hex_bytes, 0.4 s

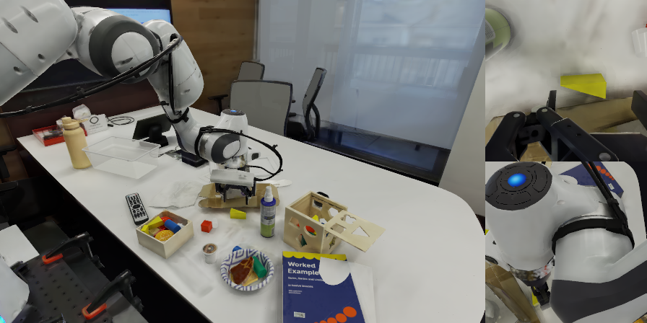R -31 584 854, 0 100 8, -98 -2 18, 76. Camera 669, -1 44 90, 100 1 0

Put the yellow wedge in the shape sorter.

7FF7FF82F7F581280F218
